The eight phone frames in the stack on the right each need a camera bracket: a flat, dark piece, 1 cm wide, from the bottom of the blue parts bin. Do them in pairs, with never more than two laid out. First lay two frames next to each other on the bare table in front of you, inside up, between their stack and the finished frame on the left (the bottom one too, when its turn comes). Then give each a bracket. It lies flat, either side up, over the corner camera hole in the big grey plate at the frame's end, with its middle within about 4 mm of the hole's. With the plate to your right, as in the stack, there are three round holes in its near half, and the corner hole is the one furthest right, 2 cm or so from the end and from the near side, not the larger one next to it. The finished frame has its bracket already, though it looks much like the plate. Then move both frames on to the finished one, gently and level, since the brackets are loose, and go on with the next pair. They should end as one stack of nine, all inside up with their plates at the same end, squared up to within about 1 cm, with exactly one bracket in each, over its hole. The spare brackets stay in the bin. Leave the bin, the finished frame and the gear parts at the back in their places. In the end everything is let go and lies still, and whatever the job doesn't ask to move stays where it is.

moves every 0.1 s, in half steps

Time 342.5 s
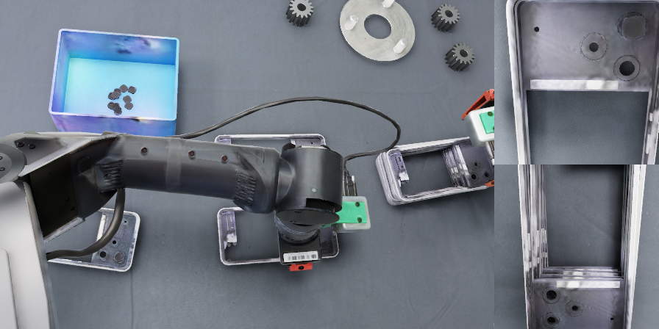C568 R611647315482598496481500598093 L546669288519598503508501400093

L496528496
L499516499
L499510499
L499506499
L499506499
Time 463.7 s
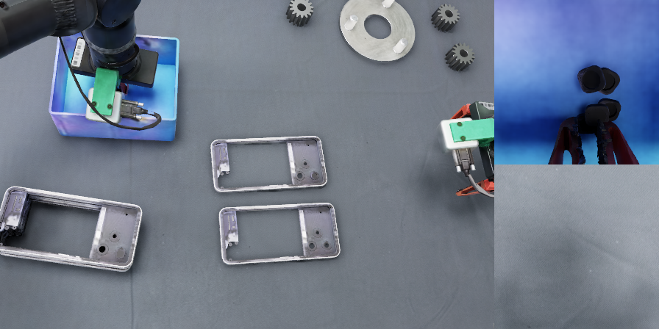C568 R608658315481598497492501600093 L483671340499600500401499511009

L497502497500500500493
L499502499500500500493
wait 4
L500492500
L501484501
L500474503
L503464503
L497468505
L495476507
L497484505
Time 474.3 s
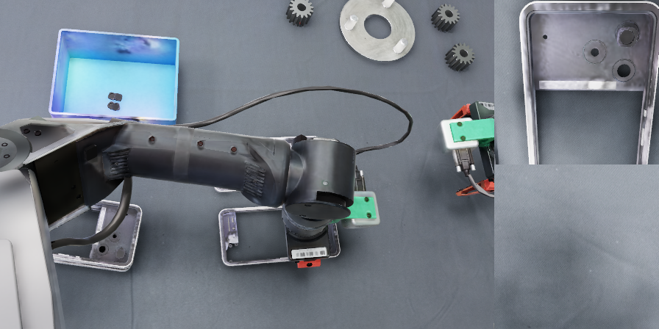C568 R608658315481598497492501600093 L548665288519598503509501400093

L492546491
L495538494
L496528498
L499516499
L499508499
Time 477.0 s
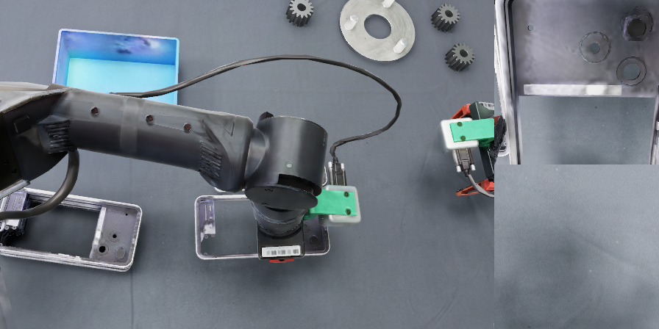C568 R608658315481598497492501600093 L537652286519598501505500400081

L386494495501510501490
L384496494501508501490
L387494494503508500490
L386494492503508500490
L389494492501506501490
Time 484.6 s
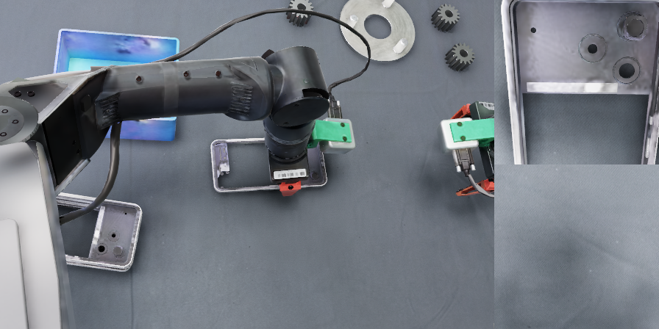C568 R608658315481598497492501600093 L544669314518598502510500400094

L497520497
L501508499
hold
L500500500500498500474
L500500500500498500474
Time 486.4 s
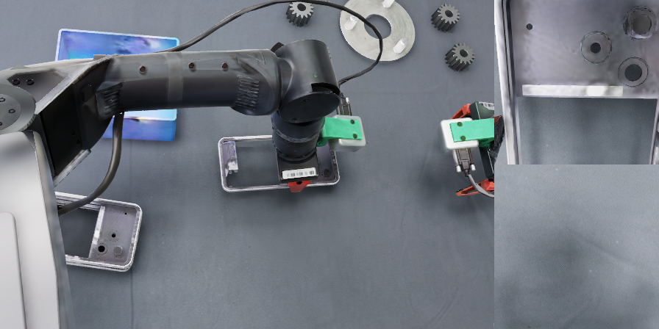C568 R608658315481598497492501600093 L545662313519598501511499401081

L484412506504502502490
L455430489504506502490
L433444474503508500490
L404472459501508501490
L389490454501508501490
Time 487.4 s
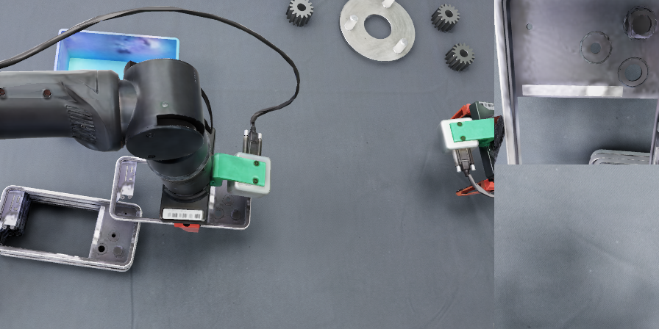C568 R608658315481598497492501600093 L509650293519598499494500400081

L393502443500506500490
L409500453500504500490
L423500459499504501490
L448500472
L466500480
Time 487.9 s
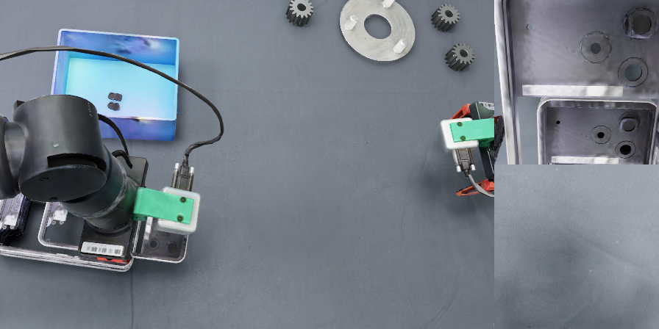C568 R608658315481598497492501600093 L492650284518598498489500401081

L484500488
L493498493
L499498496
hold
hold
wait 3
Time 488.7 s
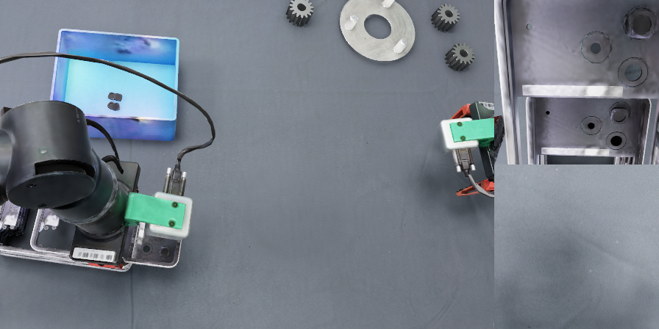C568 R608658315481598497492501600093 L490650283518598498489500401081

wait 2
L491500502
L481502503
L459506508
L440508511
L431514513
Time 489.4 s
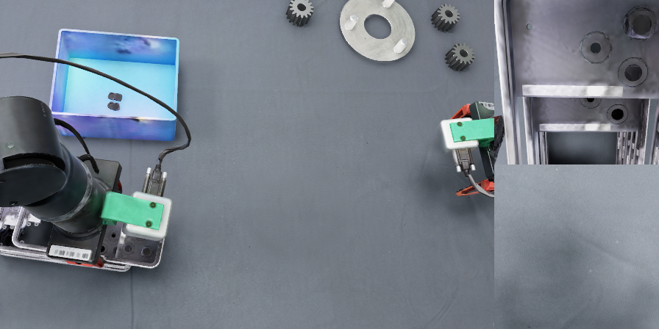C568 R608658315481598497492501600093 L483651284519598498486501401081

L436516509500496503490
L459522505
L479528503
L493526501
L496520501
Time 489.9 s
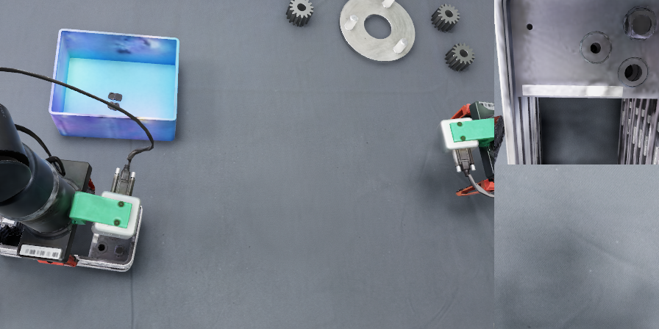C568 R608658315481598497492501600093 L477655284518598498488500401081

L499510501
L498506504
L498504504500500500515
L498502504500500500515
L497502503500498500511
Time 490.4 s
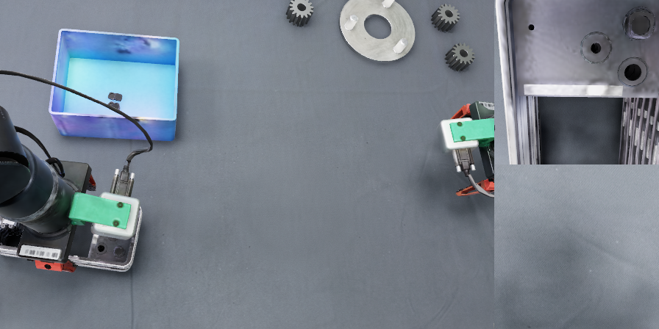C568 R608658315481598497492501600093 L476656284518598498487500401093

L497504503
L500502503
hold
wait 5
L500480500
L500462500
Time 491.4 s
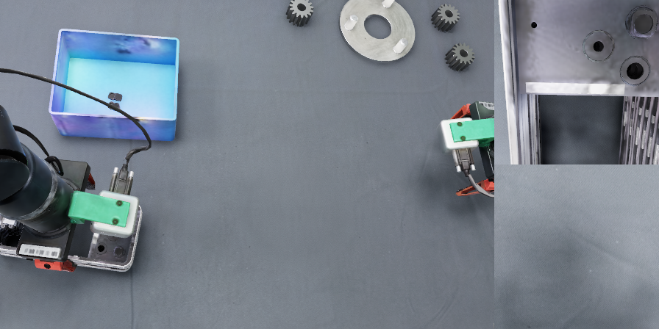C568 R608658315481598497492501600093 L476655285519598497488500401094

L502430493
L500408482
L498422483
L496446490
L499474493
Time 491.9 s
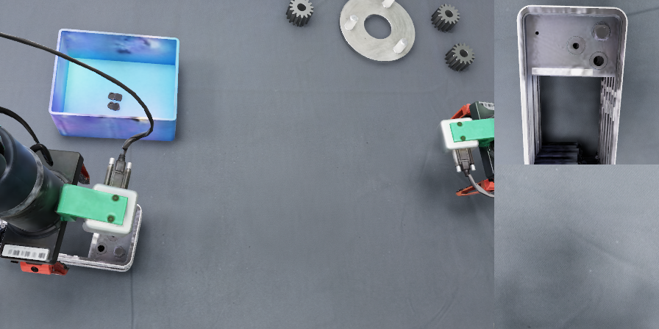C568 R608658315481598497492501600093 L477640282519598498488500401094

L500488497
L499496499
L499496499
L499496499
hold
hold
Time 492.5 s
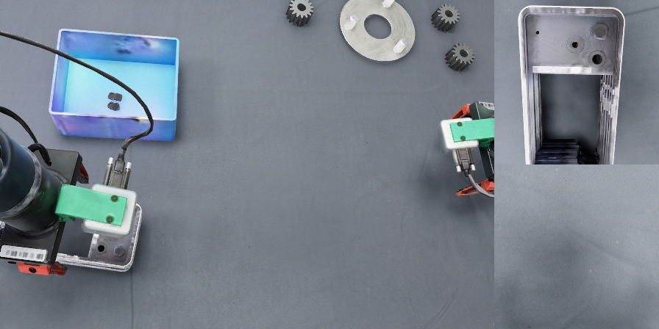C568 R608658315481598497492501600093 L477639281519598498488500401094

hold
hold
hold
hold
hold
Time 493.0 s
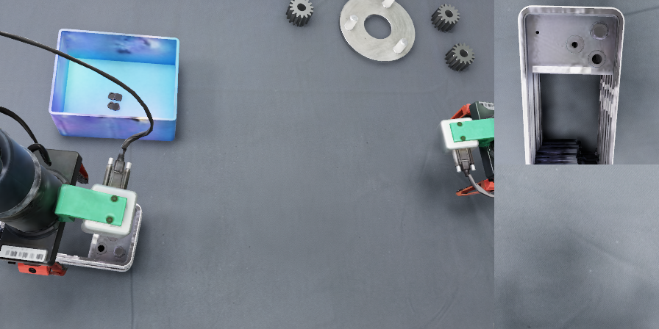C568 R608658315481598497492501600093 L477639281519598498488500401094

hold
hold
hold
hold
hold
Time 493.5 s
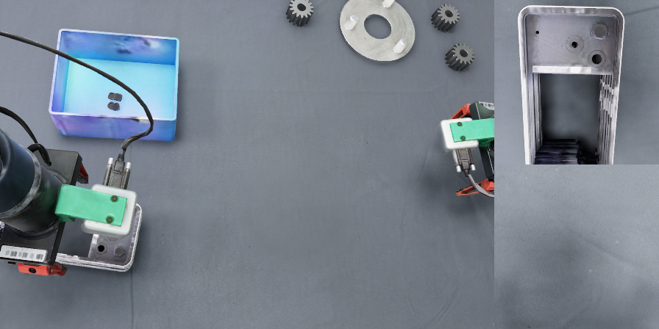C568 R608658315481598497492501600093 L477639281519598498488500401094

done
